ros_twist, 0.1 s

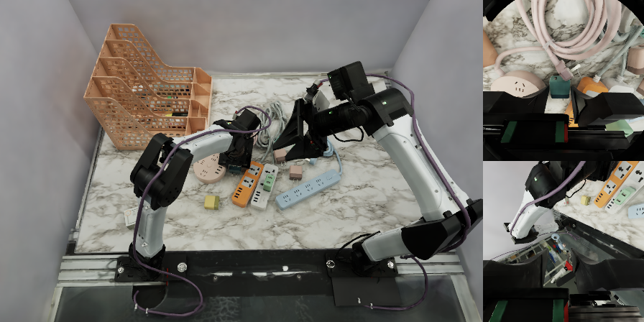R 204 -63 333, 9 79 -61, -7 -60 -80, 49. L 333 57 24, 33 -6 -94, -17 -98 0, 50. Camera -180 46 948, 50 -1 -87, -2 -100 0

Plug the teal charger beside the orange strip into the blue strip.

right_twist: {linear: {x: 0.000, y: 0.000, z: 0.000}, angular: {x: 0.00, y: 0.00, z: 0.00}}
right_gripper: {position: 0.050}
left_twist: {linear: {x: 0.000, y: 0.000, z: 0.000}, angular: {x: 0.00, y: 0.00, z: 0.00}}
left_gripper: {position: 0.009}
